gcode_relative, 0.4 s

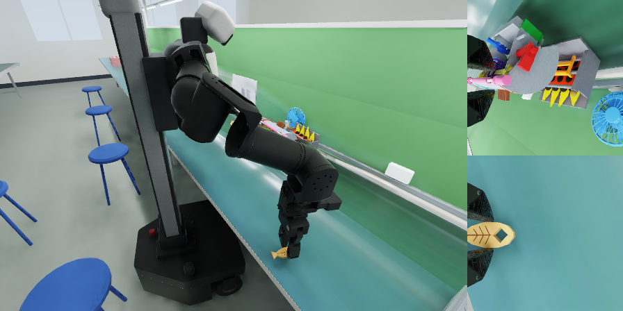R 199 -570 33, -1 -1 -100, -6 -100 1, 33. L 328 159 214, 73 -59 -35, 47 6 88, 23. Camera -78 -940 647, 23 83 -51, 96 -27 0

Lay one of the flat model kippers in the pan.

T1 G91 G1 X0.3 Y0.1 Z14.5 A0.0 B0.0 C0.0 S21.6
T2 G91 G1 X0.0 Y0.0 Z0.0 A0.0 B0.0 C0.0 S22.2
